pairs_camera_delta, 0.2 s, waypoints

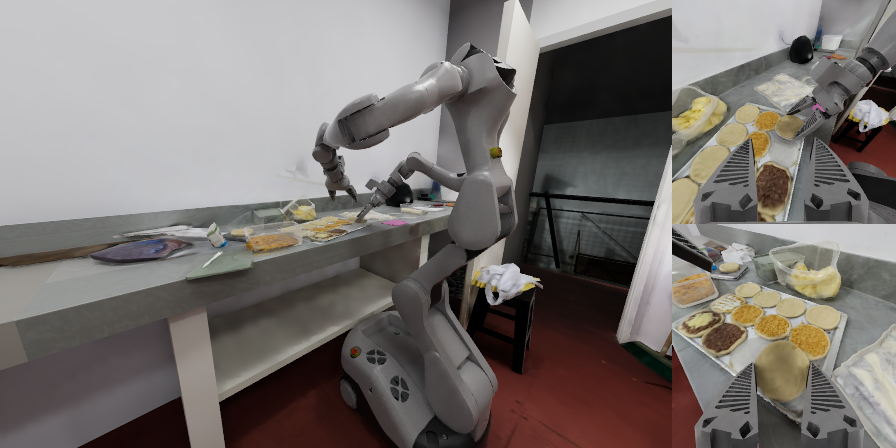R 121 -31 1274, -65 72 26, 14 -23 96, 93. L 42 -118 1137, 25 46 85, 95 6 -32, 104. Camera 300, 0 -98 -22

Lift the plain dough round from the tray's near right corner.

R: position x=+2 y=+2 z=+1 rotation rx=-0.2 ry=+0.3 rz=+0.0 grip=-1 | L: position x=+0 y=+0 z=+0 rotation rx=+0.0 ry=-0.1 rz=-0.1 grip=+2
